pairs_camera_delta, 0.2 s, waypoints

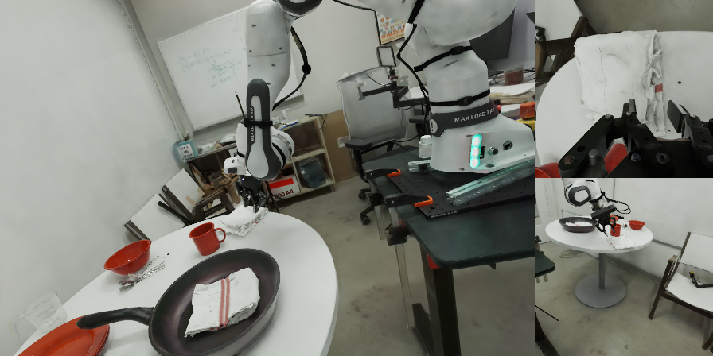R -61 109 949, -4 82 57, 75 40 -52, 45. Camera 445, -30 -90 -31

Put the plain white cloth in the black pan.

position x=+5 y=+5 z=+5 rotation rx=-0.4 ry=-2.7 rz=-1.9 grip=-1
